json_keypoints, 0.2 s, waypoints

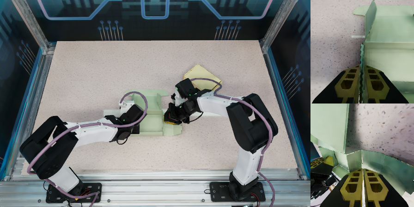R 289 -49 26, 0 57 -82, -5 -82 -57, 0. L 281 114 29, 57 0 -82, 0 -100 -1, 6. Camera -163 7 951, 50 -1 -86, -1 -100 0
{"right": {"points": [289.0, -118.3, 124.5, 289.4, -41.3, 32.0, 288.4, -57.7, 20.5]}, "left": {"points": [212.7, 113.0, 127.6, 280.9, 100.3, 28.8, 281.1, 126.7, 29.0]}}

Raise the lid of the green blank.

{"right": {"points": [288.5, -120.2, 138.1, 294.6, -42.6, 46.1, 294.2, -58.9, 34.5]}, "left": {"points": [212.7, 113.1, 127.6, 281.0, 101.4, 28.9, 281.1, 125.7, 29.0]}}
